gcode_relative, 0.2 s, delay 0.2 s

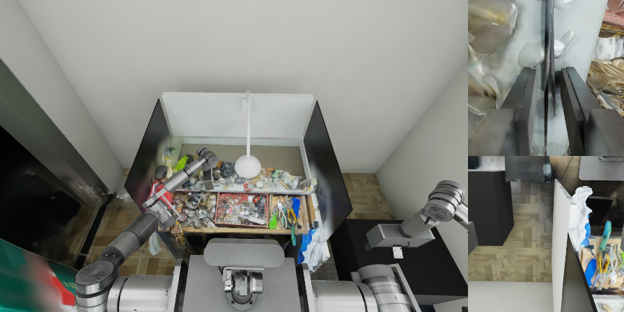R 183 -492 311, 2 0 -100, -1 100 0, 80. L 610 169 14, 1 -6 -100, -99 -14 0, 13. Camera -96 13 1143, 63 2 -77, 3 -100 0

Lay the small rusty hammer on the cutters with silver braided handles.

T1 G91 G1 X13.0 Y32.0 Z-15.2 A0.6 B-1.0 C-1.1 S37.2
T2 G91 G1 X-1.8 Y-12.7 Z22.5 A0.2 B-0.7 C-2.7 S40.2
